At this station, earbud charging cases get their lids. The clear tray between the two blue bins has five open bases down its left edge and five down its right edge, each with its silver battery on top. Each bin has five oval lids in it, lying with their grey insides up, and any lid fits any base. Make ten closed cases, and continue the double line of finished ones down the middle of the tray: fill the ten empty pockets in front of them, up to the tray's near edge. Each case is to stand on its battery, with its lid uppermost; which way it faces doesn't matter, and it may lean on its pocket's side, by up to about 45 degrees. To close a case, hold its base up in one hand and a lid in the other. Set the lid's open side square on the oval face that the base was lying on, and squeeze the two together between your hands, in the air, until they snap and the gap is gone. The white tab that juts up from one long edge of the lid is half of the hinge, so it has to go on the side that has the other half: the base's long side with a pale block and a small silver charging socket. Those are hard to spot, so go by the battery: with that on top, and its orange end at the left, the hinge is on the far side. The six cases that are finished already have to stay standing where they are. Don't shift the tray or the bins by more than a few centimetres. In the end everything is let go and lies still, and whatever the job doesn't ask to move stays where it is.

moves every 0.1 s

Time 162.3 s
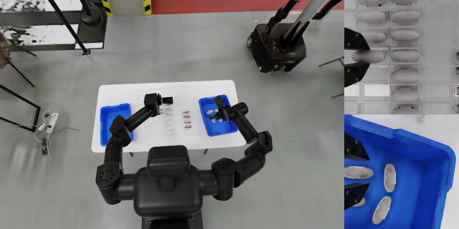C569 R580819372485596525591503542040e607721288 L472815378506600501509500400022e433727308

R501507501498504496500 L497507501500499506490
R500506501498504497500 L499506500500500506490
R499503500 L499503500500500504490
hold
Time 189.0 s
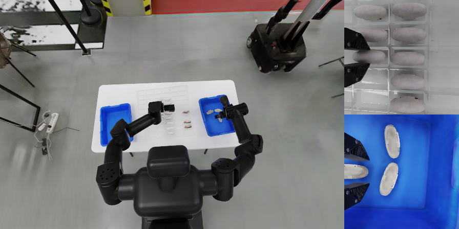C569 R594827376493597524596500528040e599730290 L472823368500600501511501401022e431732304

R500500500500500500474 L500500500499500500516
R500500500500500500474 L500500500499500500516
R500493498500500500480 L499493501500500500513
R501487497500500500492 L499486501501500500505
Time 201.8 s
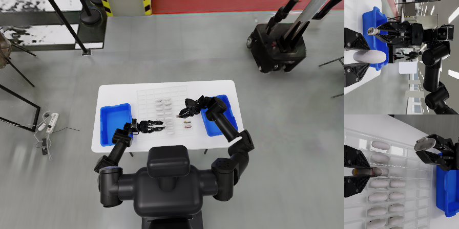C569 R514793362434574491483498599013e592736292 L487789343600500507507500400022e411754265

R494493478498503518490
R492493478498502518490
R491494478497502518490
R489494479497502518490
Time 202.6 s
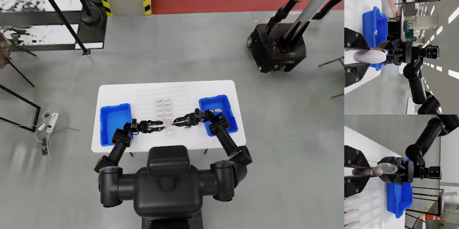C569 R502787346405530490488498599013e590746277 L487789343600500507507500400022e411754265

R494500495498501506490
R495499498498501506490
R493497499499501509490
R492500497499501509490
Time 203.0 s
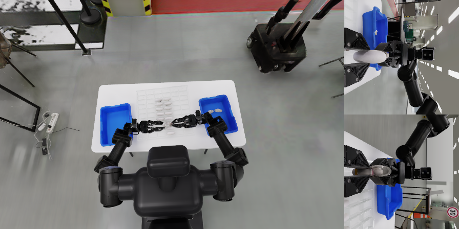C569 R499786345402519490489498599013e586749275 L487789343600500507507500400022e411754265

R493501498499501508490
R496500499499501505490
R495500500498501507490
R495498500498501511490
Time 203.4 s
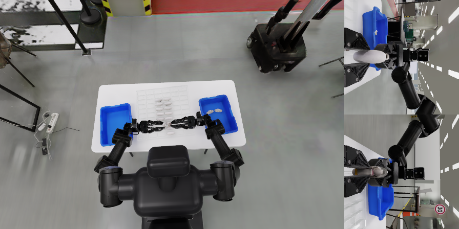C569 R497786344401507490490499600013e581752275 L487789343600500507507500400022e411754265

R494500500498501510490
R498500503499501505490
R500499503
R501498503
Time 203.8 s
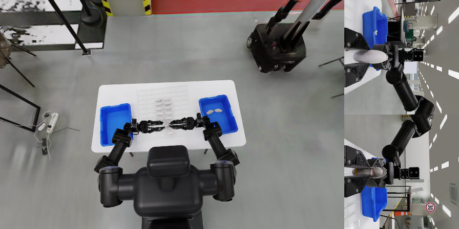C569 R495787344400501491491500600013e576753276 L487789343600500507507500400022e411754265

R500498502
R500498502
R500498502
hold
hold
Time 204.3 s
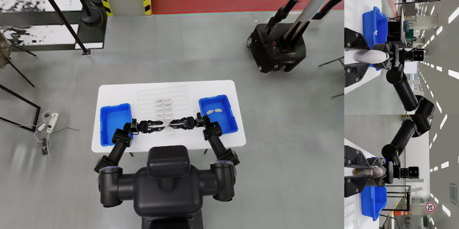C569 R495786344400501491491500600013e576753276 L487789343600500507507500400022e411754265

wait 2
R496500499
R492501499
R490501498
R494501498
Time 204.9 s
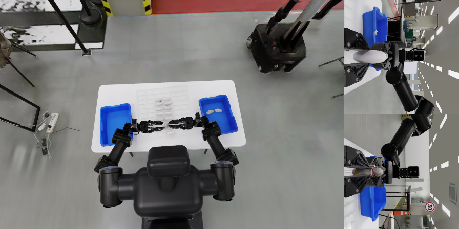C569 R493786344400500491491500600013e575754276 L487789343600500507507500400022e411754265

R495500497 L503499499
R494501496 L505499498
R493501494 L507499496
R493500493 L508500495
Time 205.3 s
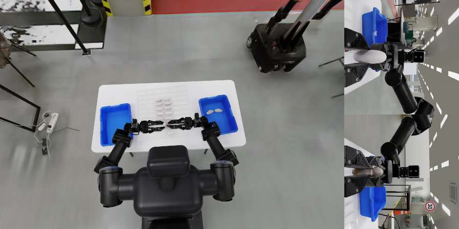C569 R492786344400501492492500600012e575754276 L487789343600500508508500400022e411754265

R495500494 L507500495
R495499495 L507499496
R495499495 L506499496
R495499495 L507499496
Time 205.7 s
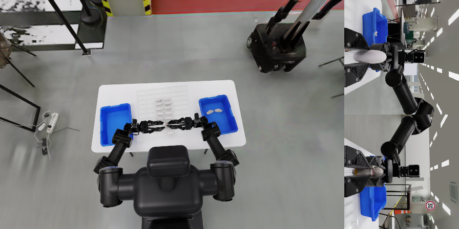C569 R492786344400501493493500600012e576754275 L487789343600501509509500400022e410754264

R495500495 L507500496
R495500495 L507500496
R495500495 L507500496
R495500495 L507500496
R495500495 L507500496
R495500495 L507500496
R495500495 L507500496
R495500495 L507500496
R495500495 L507500496
R499500496501498499529 L505500496
R503500496501498499529 L504501496
R516501501502498494524 L499502497499501505490
R529503507502499489509 L491504500499500510490
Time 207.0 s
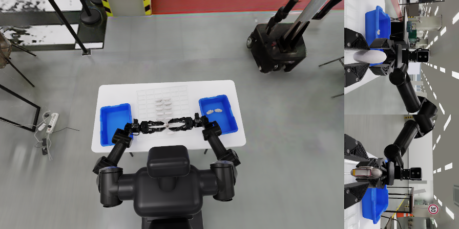C569 R495786343401506490490499599039e578753276 L487790342600506508508499400022e408753264

R534503513504498486500 L488503501500501512490
R533503516504498486500 L490504501499501513490
R532503520504498486500 L491503504499501514490
R532504520504498485500 L491502505500501514490
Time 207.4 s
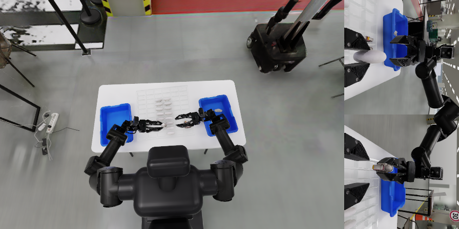C569 R507788350404526488486496599040e586747280 L483793343597525507508498400022e399748263

R531504523504498485500 L492501507501500513490
R530505523504498485500 L493502508500500513490
R529505525504498485500 L495501509500501514490
R530505525504498485500 L495500510500501514490
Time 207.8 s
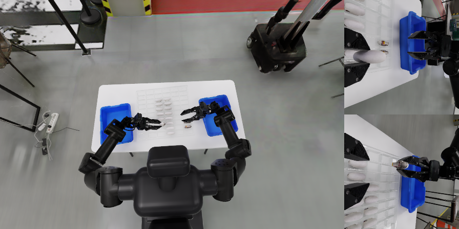C569 R517790359412546487482493598040e589740288 L480795346589544507509498400022e394744265

R529504526504498485500 L496500510500500513490
R530505526503498485500 L496501511500500513490
R531505525503499485500 L497501511500501513490
R530504524504499485500 L497501511500501513490
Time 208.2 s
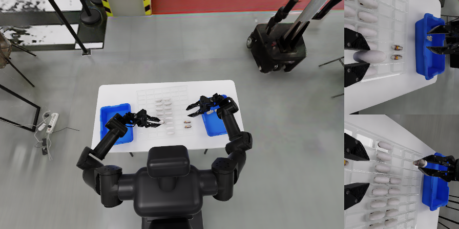C569 R529792370424564487477493597040e588734297 L477797350579561506509498400022e393740271

R531505522504498485500 L498502510500501514490
R533504521504498486500 L499503509500501514490
R532504518503498486500 L501503508500501513490
R531505516503498486500 L501505507500500513490
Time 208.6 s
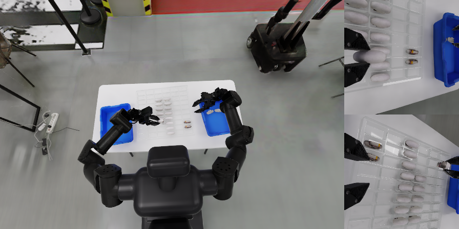C569 R542794378440579489472492596040e587727303 L475801354565576505510498401022e395738277

R532505512504498486500 L501506506500501513490
R534505509504498486500 L501507505500501513490
R539507505504498485500 L501508505500501513490
R540508503503498485500 L502508504499501513490
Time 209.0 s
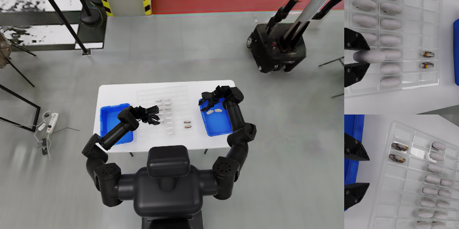C569 R555797381457590492467493594040e588724305 L474805355548587504511499401022e399737285

R536515501503498485500 L501508504499500513490
R532521502504498486500 L500509504499500513490
R527527500504498486500 L500510503499501514490
R523528499503498486500 L500509503500501513490
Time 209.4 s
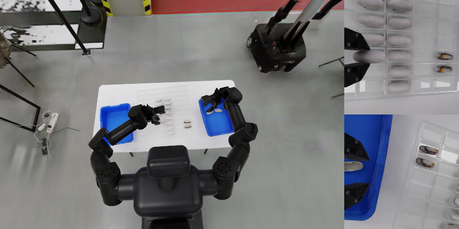C569 R566805383477597497463494593040e590723305 L474809357531595502511499401022e406735292

R515519497501499491500 L501504502500501508490e513499509
R510517497501499492500 L500505501500500507490
R509519499502499491500 L499507501499499508490
R506520497501498492500 L500506500499501508490
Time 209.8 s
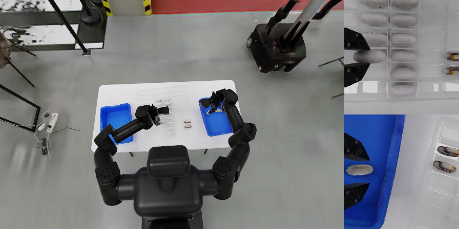C569 R571812383489599499461496592040e589724304 L474812357520598501511499401022e412735296

R502513498501499495500 L500502503500501505490
R501510498501499495500 L499503502500500506490
R503511498501498493500 L498505501500499507490
R503511498501499493500 L501505500500500506490
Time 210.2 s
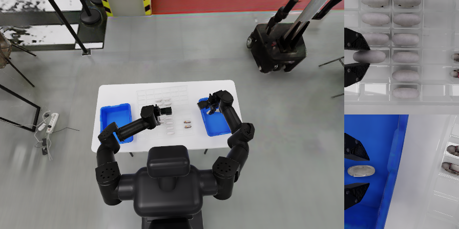C569 R572816383498600501460498592040e588726304 L474814357511599501512500401022e416733299

R500510498501499495500 L499504501500500506490
R500508498501499496500 L499502502500500505490
R501508498501498495500 L500503502500501505490
R500509498501498493500 L499505502500500506490
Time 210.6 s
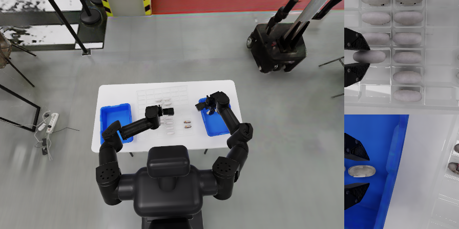C569 R573819383506600504459499591040e588727303 L473816357504600500511500401022e420733302

R500509497501499494500 L499505501499500506490
R498506497500499497500 L499502501500500504490
R500503497 L499499502
R500502498
